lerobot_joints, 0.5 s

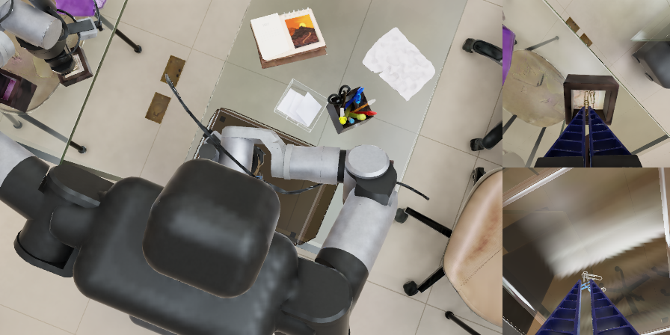R joints -69 -22 89 -107 -56 83 -51, 191 -11 24, 0 0 -100, 92 -40 0, 14. L joints -31 85 -54 -81 90 56 128, 290 502 51, 0 -1 -100, -69 -73 1, 7. Camera 109 -67 1408, 7 3 -100, 36 -93 -1
{"right_j1.pos": -68.5, "right_j2.pos": -22.2, "right_j3.pos": 88.6, "right_j4.pos": -107.3, "right_j5.pos": -56.3, "right_j6.pos": 82.8, "right_j7.pos": -51.3, "right_grip.pos": 14, "left_j1.pos": -31.0, "left_j2.pos": 85.0, "left_j3.pos": -54.0, "left_j4.pos": -81.2, "left_j5.pos": 89.7, "left_j6.pos": 56.3, "left_j7.pos": 127.6, "left_grip.pos": 7}

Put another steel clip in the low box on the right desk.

{"right_j1.pos": -68.1, "right_j2.pos": -22.1, "right_j3.pos": 89.0, "right_j4.pos": -106.7, "right_j5.pos": -55.8, "right_j6.pos": 82.3, "right_j7.pos": -51.5, "right_grip.pos": 14, "left_j1.pos": -30.9, "left_j2.pos": 83.0, "left_j3.pos": -54.5, "left_j4.pos": -79.2, "left_j5.pos": 88.8, "left_j6.pos": 55.6, "left_j7.pos": 128.1, "left_grip.pos": 5}
